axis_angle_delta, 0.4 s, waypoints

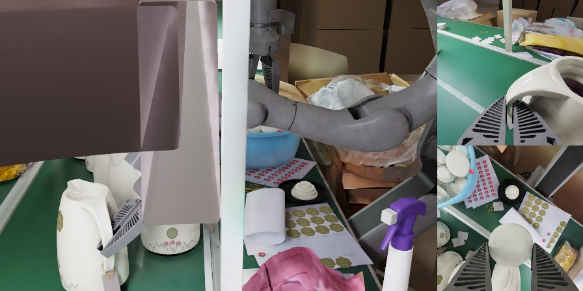R 412 -43 319, -1 0 -100, -58 82 0, 84. L 743 329 142, 66 38 -65, 49 -87 -1, 12. Camera 577 1222 714, -5 -92 -38, -100 5 0

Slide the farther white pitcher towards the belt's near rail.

right position: 0.0 0.0 0.0; rotation: -0.46 -0.83 0.33 0.1; gripper: 6.0
left position: -2.9 3.9 0.6; rotation: -0.01 -0.04 1.00 10.5; gripper: 0.0
